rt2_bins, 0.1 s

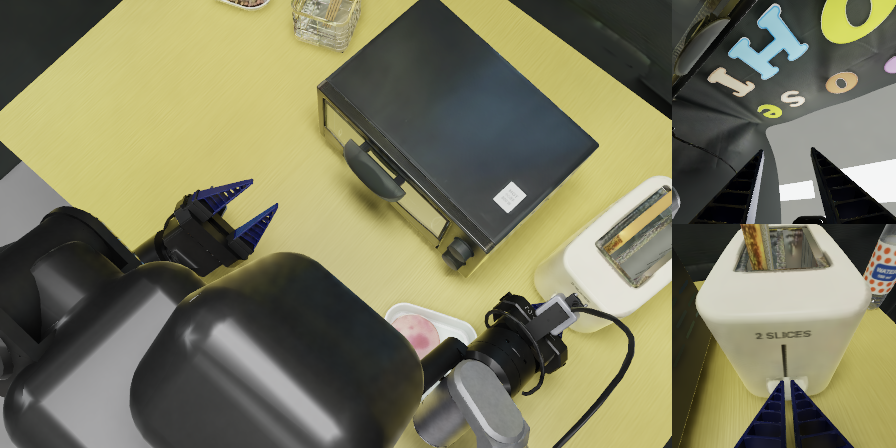R 430 -207 89, 86 -16 -49, -18 -98 0, 8. L 235 205 252, 84 -30 46, -4 81 59, 48. Camera 75 -67 1178, 21 18 -96, 65 -76 0

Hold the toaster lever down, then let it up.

0 128 128 128 128 128 128 234 128 128 128 128 128 128 138
